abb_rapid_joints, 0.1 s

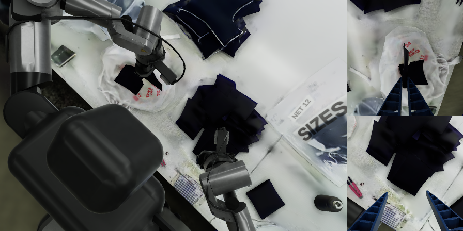R joints -20 -61 24 -143 130 -89 116, 285 -179 165, 28 19 -94, 61 -79 3, 74. L joints -94 69 -90 -110 -84 -71 -64, 350 202 199, 0 0 -100, -100 -5 0, 9. Camera 110 -144 1150, 18 17 -97, 69 -72 0
T_ROB_R: MoveAbsJ [-19.6,-61.0,24.4,-143.5,129.6,-89.1,115.8], vmax, fine, tool0;
T_ROB_R: g_MoveTo 73.6;
T_ROB_L: MoveAbsJ [-94.5,69.1,-90.4,-110.4,-84.0,-70.5,-63.7], vmax, fine, tool0;
T_ROB_L: g_MoveTo 8.7;

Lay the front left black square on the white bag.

T_ROB_R: MoveAbsJ [-32.6,-62.8,39.6,-142.5,126.6,-89.4,122.2], vmax, fine, tool0;
T_ROB_R: g_MoveTo 68.5;
T_ROB_L: MoveAbsJ [-92.7,73.6,-90.9,-108.2,-83.3,-69.9,-58.1], vmax, fine, tool0;
T_ROB_L: g_MoveTo 0.0;
